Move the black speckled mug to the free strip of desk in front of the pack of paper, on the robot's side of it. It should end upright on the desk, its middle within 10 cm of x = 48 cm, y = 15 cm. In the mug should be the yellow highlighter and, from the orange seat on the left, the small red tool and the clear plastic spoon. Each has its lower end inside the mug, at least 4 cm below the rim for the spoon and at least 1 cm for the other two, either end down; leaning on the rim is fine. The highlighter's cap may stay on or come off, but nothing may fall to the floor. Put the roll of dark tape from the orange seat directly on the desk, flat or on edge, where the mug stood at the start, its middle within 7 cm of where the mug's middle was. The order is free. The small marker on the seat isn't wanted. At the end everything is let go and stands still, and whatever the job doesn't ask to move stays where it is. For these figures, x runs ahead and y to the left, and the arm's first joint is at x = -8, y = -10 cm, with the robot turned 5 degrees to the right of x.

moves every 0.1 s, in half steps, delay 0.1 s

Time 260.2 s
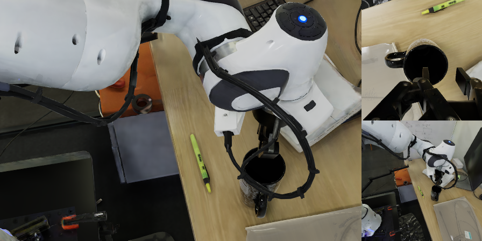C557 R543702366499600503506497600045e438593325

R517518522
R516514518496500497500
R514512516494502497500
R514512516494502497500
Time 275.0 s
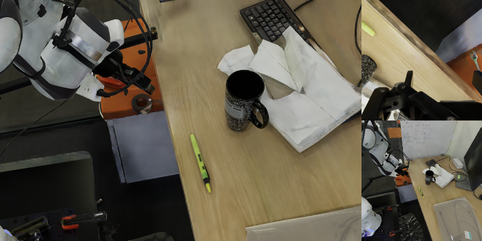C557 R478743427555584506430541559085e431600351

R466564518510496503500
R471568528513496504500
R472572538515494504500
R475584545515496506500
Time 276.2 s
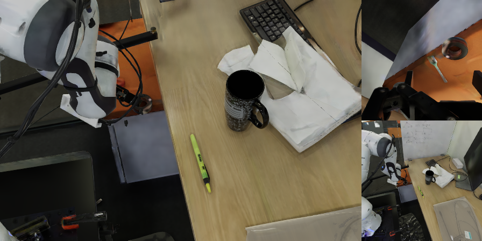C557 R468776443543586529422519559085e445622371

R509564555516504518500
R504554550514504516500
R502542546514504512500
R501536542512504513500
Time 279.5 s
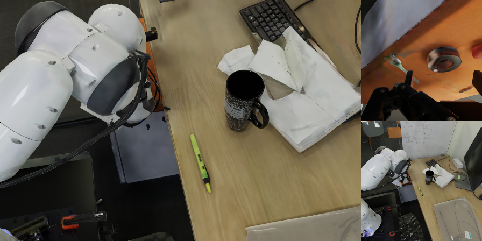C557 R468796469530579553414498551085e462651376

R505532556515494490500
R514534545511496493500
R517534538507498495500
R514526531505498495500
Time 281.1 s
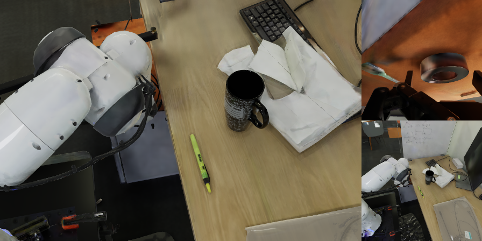C557 R472807479533575557415497552085e463669378

R495500509501492496500
R495500507500494498500
R497502504
R497500504
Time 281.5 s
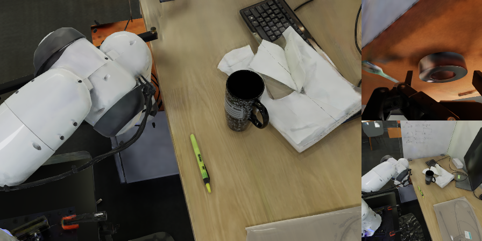C557 R471807480532575559413498550085e463669378

R498500502
hold
hold
hold
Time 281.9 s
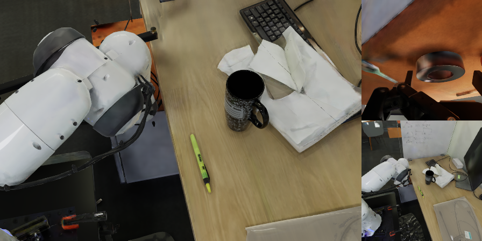C557 R471807480532574559413498549085e462669378

R504500498
R504502498
R504502498
R502502498
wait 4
R500502500
R502506502
R502504502
R502504502
hold
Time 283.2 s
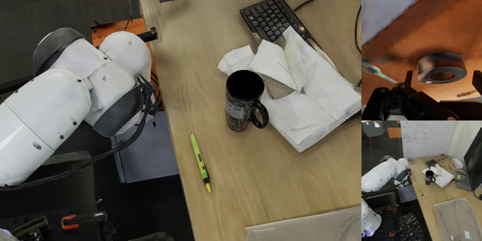C557 R471807480532575559413498549085e462670378

hold
R500498500
hold
R500496500500500500460
R500496500500500500460
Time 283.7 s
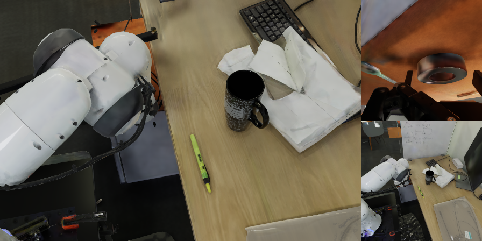C557 R471808480532575559413498549082e462670378

R500496500500500500460
R500496500500500500460
R500498500500500500460
R500498500500500500460
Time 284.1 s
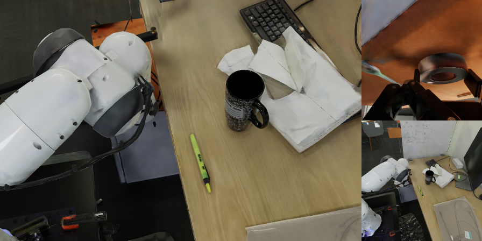C557 R471808480532575559413498549066e462670378

R500496500500500500460
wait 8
R498482496
R497466494
R493458489
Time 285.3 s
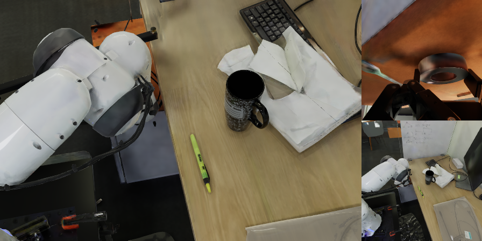C557 R472806481532574559413498549066e462669378

R490454481
R486454469
R483456462
R486458451
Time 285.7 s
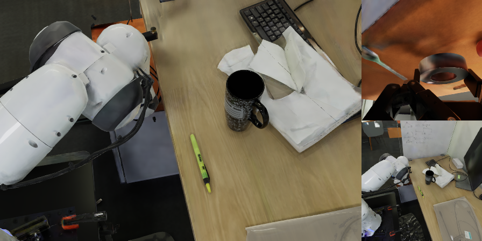C557 R470801480530574560412498547066e462663378

R491458445500506502490e524438469
R497456440500510502490e528438462
R498452438500510502490
R498448436500510502490
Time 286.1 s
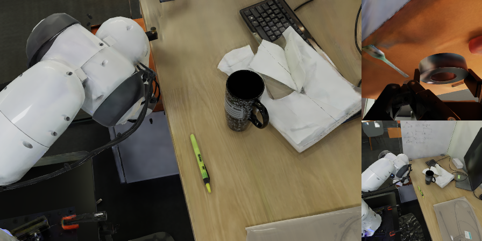C557 R469797474530576558413497548066e464656375

R498442432498512502490
R499434426498514502490
R498426420499514504490e521410441
R500416407499516504490e520402431
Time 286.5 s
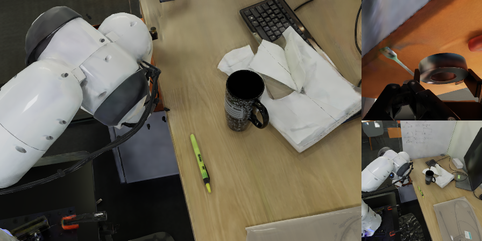C557 R468790466529578556414495551066e466648370

R501410397497518506490
R503402383497520506490
R503396377495520507490
R502388371495520507490
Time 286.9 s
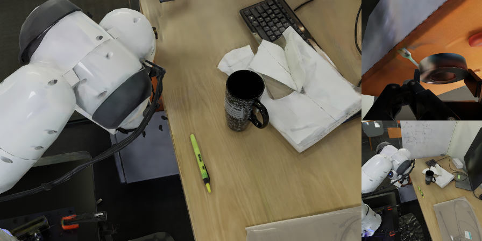C557 R469780453529580552419492558066e468635361

R501382367495520509490e469366397
R507378364495522507490e454364393
R515376361495522507490
R513406394496516502490
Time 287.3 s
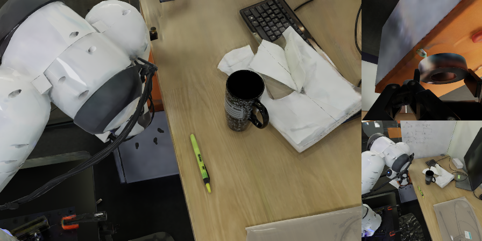C557 R470766436528584547425489565066e464620350

R521406397498518498490
R527404396498520498490
R539396392498522496490
R554390386497524492490
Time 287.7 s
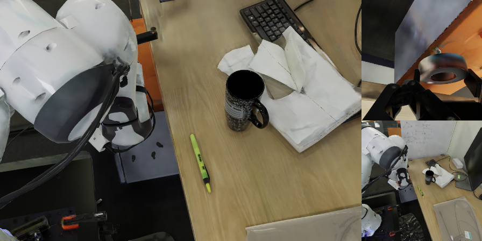C557 R474755422530586542431489571066e456607339

R571390390499526488490
R578392396500526484490
R578406412500524482490
R575420424500520480490
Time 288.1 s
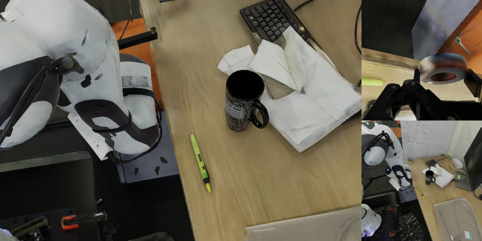C557 R486742407538585538440491580066e444597332

R572432435500518480490
R551452453500512486490
R555460453500514486490
R563462452500514486490
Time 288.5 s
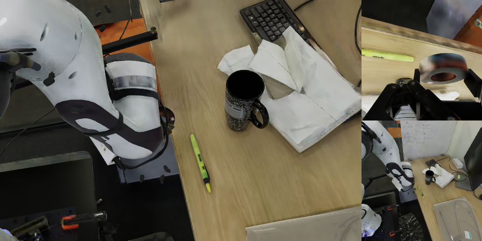C557 R495734400547582534446495584066e435593329

R574460446500516486490
R563466454498512486490
R567470453499512488490
R573472453499514488490
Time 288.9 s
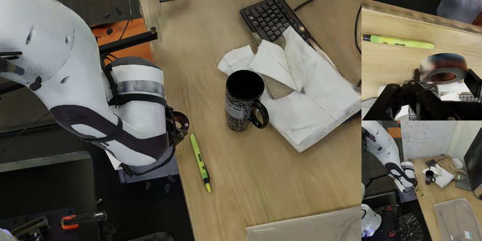C557 R503730394552579531453497588066e433592327

R584472447500516486490
R573476457499512488490
R577482456499512488490
R581488454499514488490
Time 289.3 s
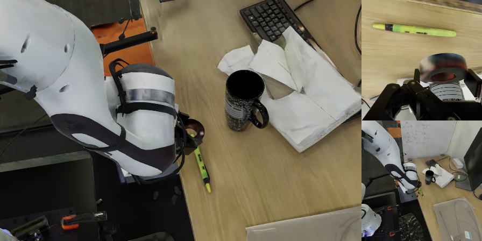C557 R512728387557578527460498592066e432592325

R590492446499516488490
R575498458499512490490
R577510456499512492490
R581522456499512494490
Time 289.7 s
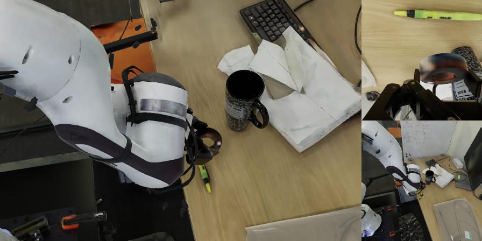C557 R522726379562575522468498595066e434592324

R588530449500514496490e576524466
R576530460498510496490e570524467
R578536460498510498490
R578540462500512498490
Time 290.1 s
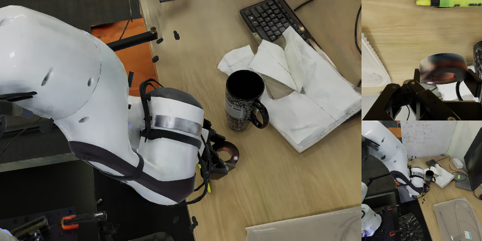C557 R531728371564575517476499597066e440594321

R584542461502514498490
R569538471502510498490
R560552476500508498490
R550560484
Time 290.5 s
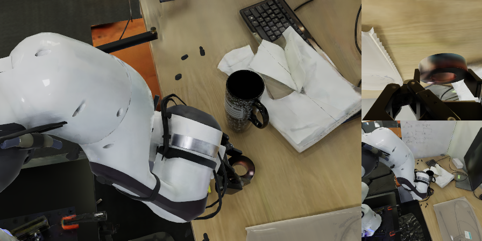C557 R539733365565575513483498598066e448597317

R543566487498504498490
R539564489
R533550494
R530542496
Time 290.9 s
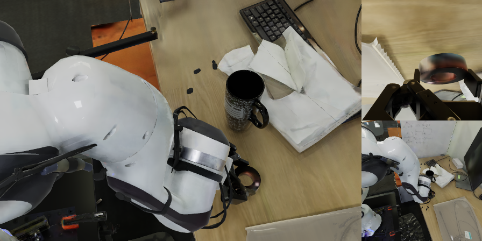C557 R542741363565575511486497599066e455601315

R526536501
R522532501498496496490
R520530501500496496490
R518528502499496494490
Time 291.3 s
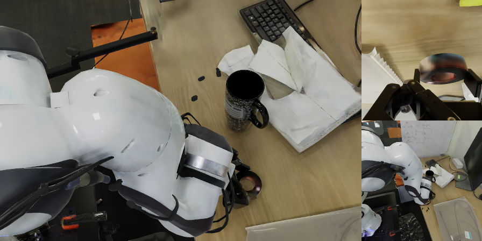C557 R543745363564576511486497599066e459604314

R520528501499496494490
R518528502
R519520504
R519514504e523520477
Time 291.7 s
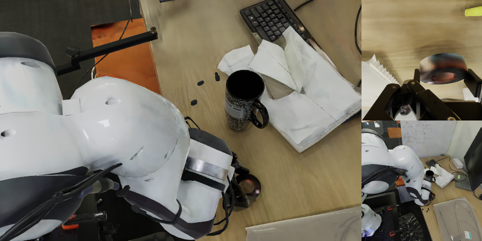C557 R543748363565576511486498599066e461605313

R519508504e518516480
R519504504
R519504506499496494490
R517502508499496494490
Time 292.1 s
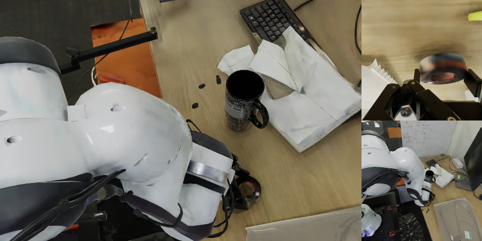C557 R544748362565575511486498599066e462606312

R513504508
R509504505
R504504501500498500518
R502502500500500500518
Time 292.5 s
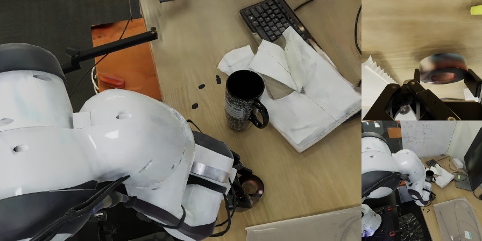C557 R545749363566574512485498599066e463607311

R500500500500500500518
R498498500500500500511
hold
hold
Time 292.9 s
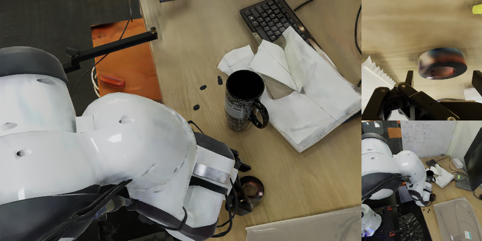C557 R546749363566574512485498599084e463608311

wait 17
R494472497
R485446496
R475408495
R467378494
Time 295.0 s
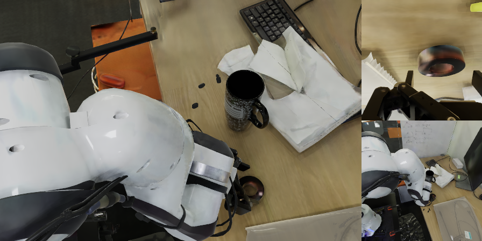C557 R544745363566574513483498599084e459604312

R456368501487496496500
R447370511473488493500
R440402524463478493500
R438432536457472495500
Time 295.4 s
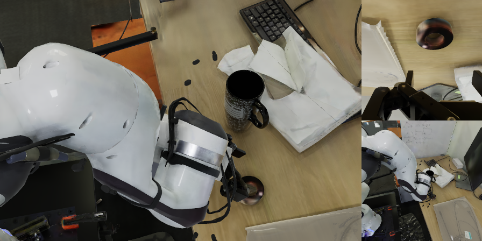C557 R539728365566574510478507597084e445596317

R438468540458468501500
R443494541457464507500
R447514543457462511493
R451524544459462513494
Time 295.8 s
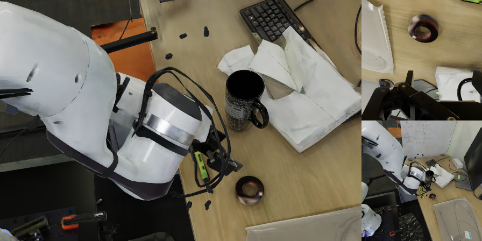C557 R530724373564576506461526588083e435592322

R454530548460462515489
R454534550460462515495
R456538554460462515488
R456544554460460517494
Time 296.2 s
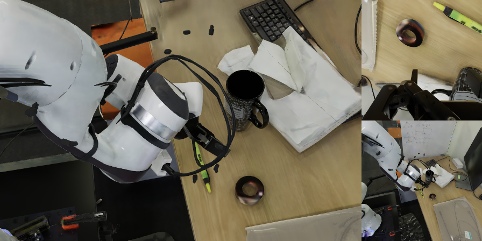C557 R522727380559581503443538573072e434592324

R458546554460460521489
R462548551461460523495
R466546549463462525488
R472544548463462527494
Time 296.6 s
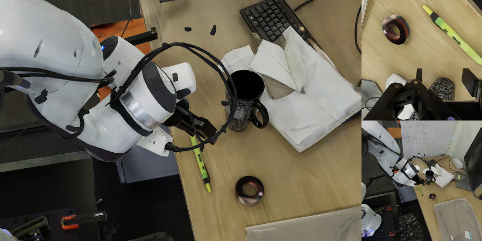C557 R515731386552586498427545552060e436593326

R485534540474472521495
R489530540475472523495
R491530537475472525494
R494526533479476523495
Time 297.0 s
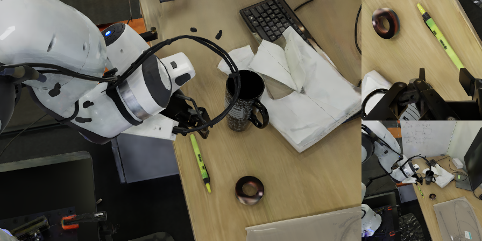C557 R512734390545589493417545534049e439594327

R494524535479474525494
R494524533477474527494
R496522531481478525500
R498520531479476529500
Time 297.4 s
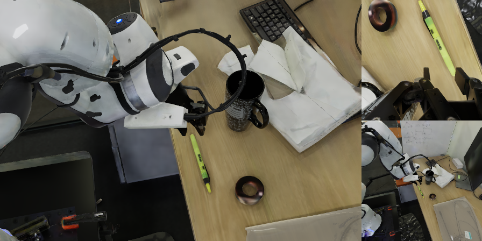C557 R511735392539591487410540518043e442596328

R498520529476472533500
R499520526473468540500
R501520528471466542500
R501520528473466544500
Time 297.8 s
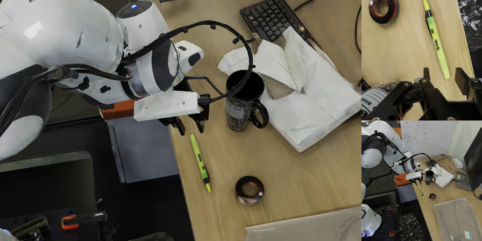C557 R511736393530593478405531499043e447598329

R501520528473468546500
R500522528474468548500
R498520529474468550500e583562522
R494520529483478540500e565552520
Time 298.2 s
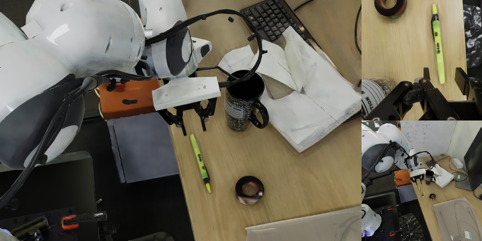C557 R512736393520592467403513479043e454603329

R492520529492488529500
R493520521497494521500
R494518515498498516500
R495514511500500514500
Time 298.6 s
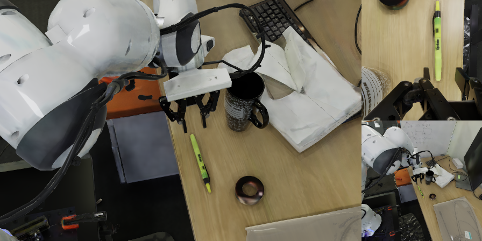C557 R511737395515592465404506473043e459606331

R495512511500500512500
R497512510501500510500
R497510508501500508500
R499506506
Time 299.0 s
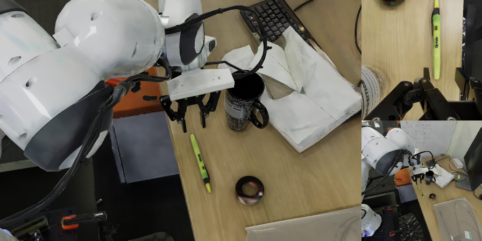C557 R511738396511593465404501473043e461607331

hold
hold
hold
R500496496
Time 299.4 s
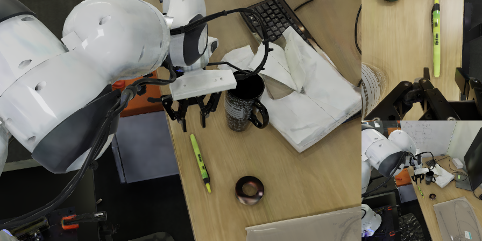C557 R511739397509593465404499473043e462609332

R500496496
R500496496
R500496496
R500496496
R500496496
R500496496
R501518490500502498500
R500534484
R501548480500504498500
R500546486
R501548496
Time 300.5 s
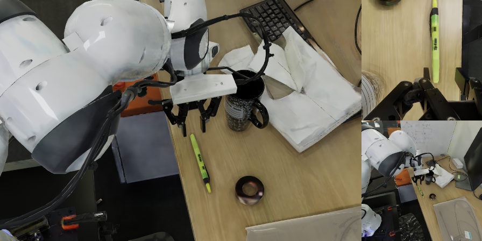C557 R511742393507593463403498475043e462609332

R502548502
R504548503503500496500
R505546505503500496500
R505540507505500495500
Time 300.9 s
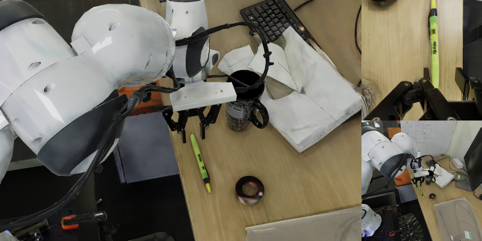C557 R511745392507592462403497476043e464610332

R505538509505500495500
R505538509505500495500
R505540507505500495500
R505536509505500495500
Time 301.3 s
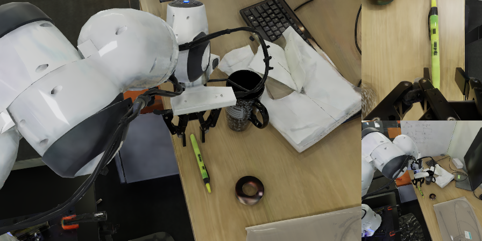C557 R511748391507592462403497476043e465612332

R503532512505500495500
R503526512505500495500
R504522514505498493500
R506522513505498493500
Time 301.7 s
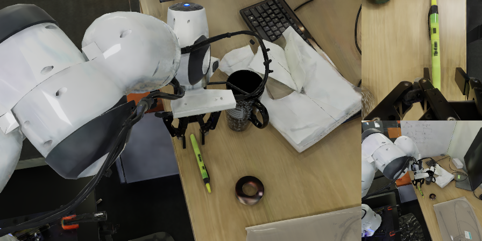C557 R511749391506592462403497476043e466612332

R505520511505498493500
R501520508
R499514504
R498508502
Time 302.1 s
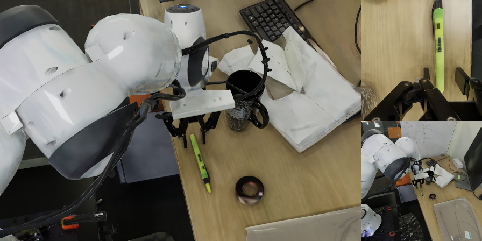C557 R511752393509593464403500475043e467613332

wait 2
R502496498
R502496498
R502496498
R502496498
R502496498
R502496498
R502496498
R502496498
R502496498498500500460
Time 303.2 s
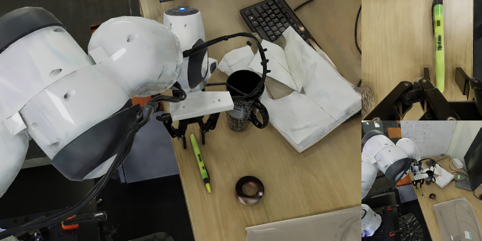C557 R511752393509593465403500475043e467614332

R502496498498500500460
R502496498498500500461
R500498498498500500471
R500498498498500500481
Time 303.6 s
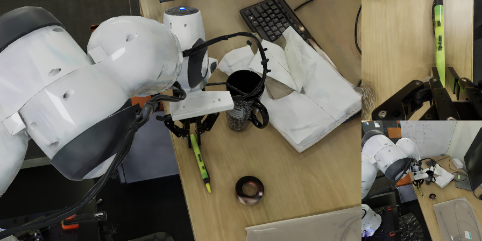C557 R511752393510593465403501475012e467614332

R500498498498500500489
R500498498498500500489
R500498498498500500489
hold
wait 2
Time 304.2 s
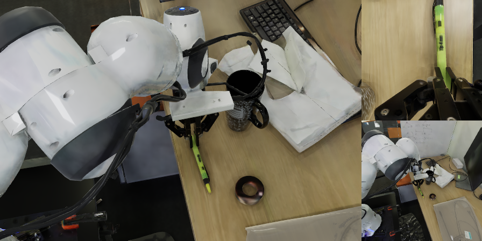C557 R511752393509593464403500475012e467614332

hold
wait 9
R498490500
R498478500502502500490
R496464502504506498490
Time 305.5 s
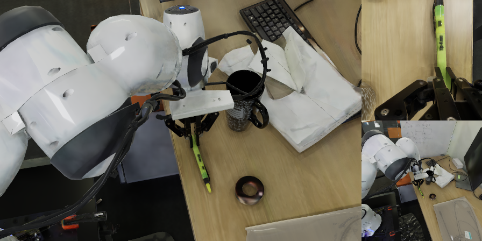C557 R512751393510593464403501475012e466613333

R492452503503508496490
R484448504505512493490
R478448501507518491490
R471452498510524485490
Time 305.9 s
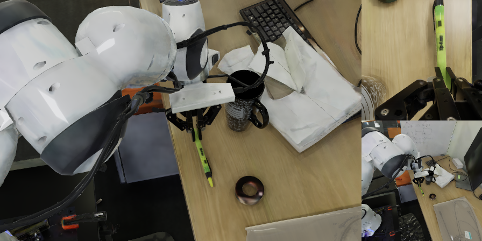C557 R513745395513593465402505479012e463610332

R467454496514530480490
R463460497517536476490
R460464499521538471490
R464464500522542469490
